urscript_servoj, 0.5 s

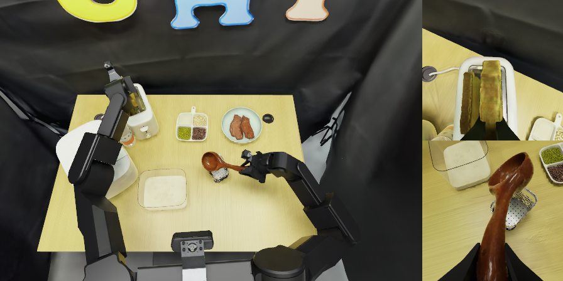R joints -28 49 25 -110 -79 34 75, 361 -177 225, 15 67 -72, 95 -31 -9, 23. L joints 75 -21 -54 49 58 41 -60, 726 286 291, 64 13 -76, 35 -93 13, 6. Camera 63 -35 1149, 42 -3 -91, -6 -100 0
servoj([-0.4887, 0.8505, 0.4308, -1.9155, -1.3804, 0.5878, 1.3050]) # right
rq_move(196) # right
servoj([1.3094, -0.3623, -0.9504, 0.8560, 1.0192, 0.7178, -1.0391]) # left
rq_move(241) # left

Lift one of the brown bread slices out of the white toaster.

servoj([-0.7054, 0.6040, 0.7324, -2.0661, -1.3883, 0.1617, 1.4177]) # right
rq_move(255) # right
rq_move(243) # left
